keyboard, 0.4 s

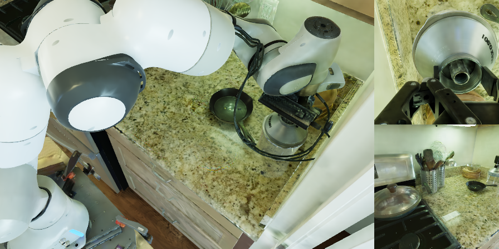R 300 688 493, 12 99 8, -73 3 68, 56. Camera 852, 0 83 56, 100 0 0

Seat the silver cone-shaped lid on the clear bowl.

> a1 x40
